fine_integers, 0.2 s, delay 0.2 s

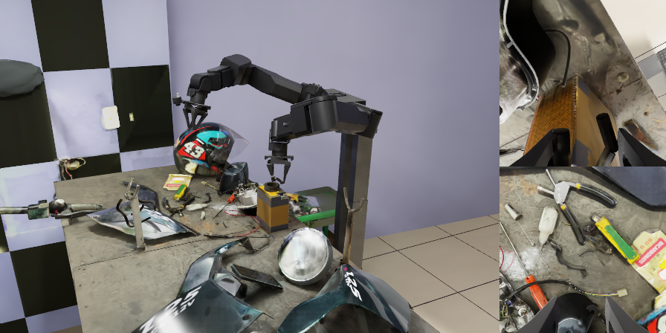R 590 -47 303, 25 10 -96, 37 -93 0, 31. L 326 179 132, 11 22 -97, -87 49 1, 39. Camera 988 1686 784, -32 -88 -34, -94 34 0
58955,-4685,30339,-30078,-5757,-4192,3065,32630,17947,13190,-14697,25297,1983,3864

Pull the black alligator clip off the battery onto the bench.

58952,-4702,30315,-30082,-5746,-4189,3041,38540,19414,19338,-18974,22557,292,0
